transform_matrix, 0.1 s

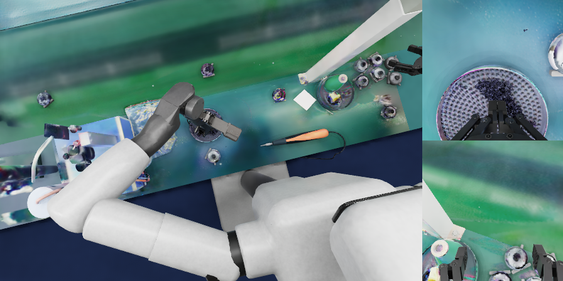R 361 -433 199, 74 32 -59, 38 -93 -3, 72. L 300 180 34, -19 -21 -96, -75 66 0, 1. Camera 209 202 835, 6 -2 -100, -23 -97 0
right matrix: 0.551 0.376 0.745 0.361 0.199 -0.926 0.320 -0.433 0.810 -0.028 -0.585 0.199; gripper: 0.072
left matrix: -0.630 -0.753 -0.190 0.300 -0.722 0.658 -0.214 0.180 0.286 0.003 -0.958 0.034; gripper: 0.001

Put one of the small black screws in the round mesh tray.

left matrix: -0.618 -0.764 -0.183 0.311 -0.734 0.645 -0.214 0.179 0.281 0.002 -0.960 0.030; gripper: 0.000
